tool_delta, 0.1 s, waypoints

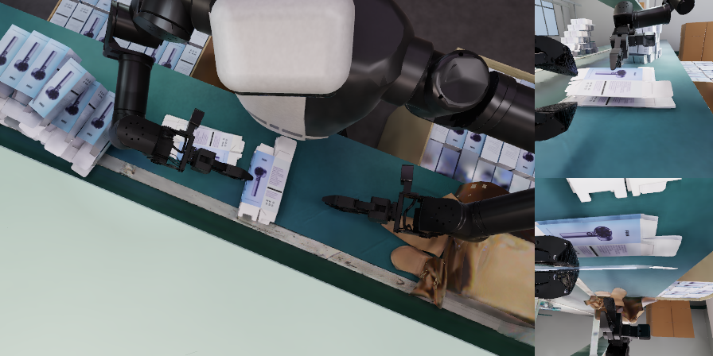R -48 941 176, 89 36 -26, 35 -93 -11, 1. L 170 916 106, -90 37 22, 36 93 -10, 35. Camera 1015, 0 98 18, 100 0 0

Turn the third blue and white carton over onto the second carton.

R510495499502502498499 L500500500500500500499
